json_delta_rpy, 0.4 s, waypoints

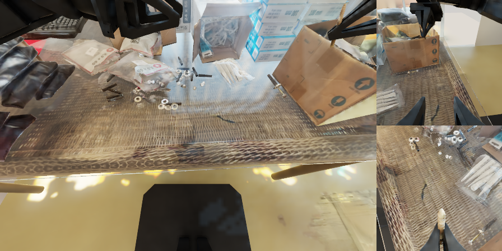R 478 -243 222, 21 65 -73, 93 -37 -6, 3. L 461 49 252, -12 -97 -19, -99 12 0, 29. Base. Camera 219 26 332, 50 0 -86, 0 -100 0

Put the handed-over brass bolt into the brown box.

{"right": {"position": {"x": 28.4, "y": -133.5, "z": -1.6}, "rotation": {"roll": -22.8, "pitch": 7.4, "yaw": -9.9}, "grip": 0.00}, "left": {"position": {"x": -4.0, "y": 57.7, "z": -1.0}, "rotation": {"roll": 10.4, "pitch": -1.2, "yaw": 2.9}, "grip": 0.30}}
